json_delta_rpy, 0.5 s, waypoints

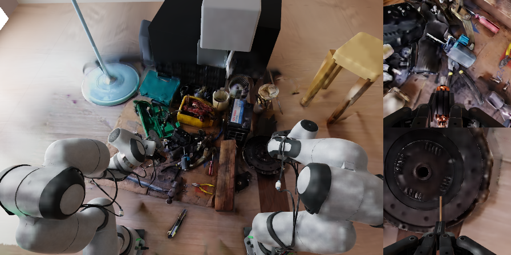R 370 -462 94, 0 1 -100, 14 -99 -1, 3. L 390 164 104, 9 -46 -88, -88 -46 15, 23. Camera -101 10 1187, 54 0 -84, -2 -100 -1

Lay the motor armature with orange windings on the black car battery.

{"right": {"position": {"x": 13.8, "y": -96.5, "z": -36.0}, "rotation": {"roll": -0.5, "pitch": 0.1, "yaw": -6.1}, "grip": 0.00}, "left": {"position": {"x": 51.3, "y": -81.2, "z": 33.7}, "rotation": {"roll": 0.0, "pitch": -0.7, "yaw": 4.7}, "grip": 0.00}}
